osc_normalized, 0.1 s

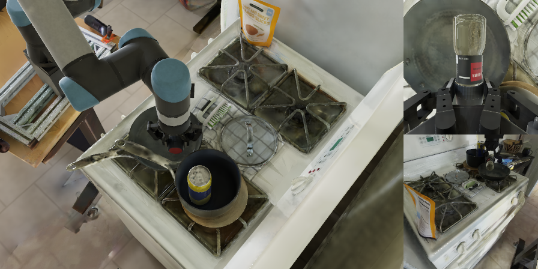R 598 -4 129, -3 -2 -100, 75 66 -3, 41. Camera 938 -275 1009, -31 34 -89, 74 67 0

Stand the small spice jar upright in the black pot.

[0.057, 0.047, 0.099, -0.146, -0.037, -0.077, 0.99]
